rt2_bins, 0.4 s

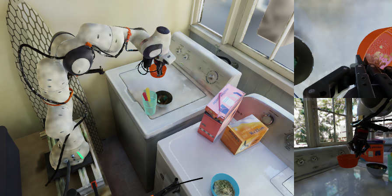R 616 115 142, 8 20 -98, 42 88 22, 3. Camera 90 -729 899, 33 63 -70, 89 -46 0

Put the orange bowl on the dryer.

0 116 83 135 127 128 107 254
